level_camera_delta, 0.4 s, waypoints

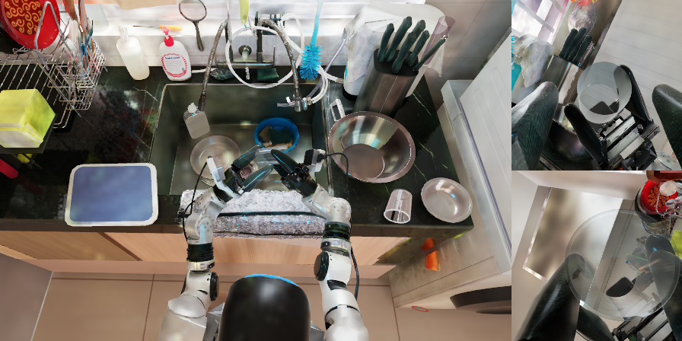R 26 661 403, -69 -53 49, -38 84 38, 43. L -1 658 390, 74 -46 49, 32 -39 -86, 69. Camera 862, -2 88 48, 100 3 0

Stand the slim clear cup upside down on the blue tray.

R500500500500500500457 L508496507500499501499
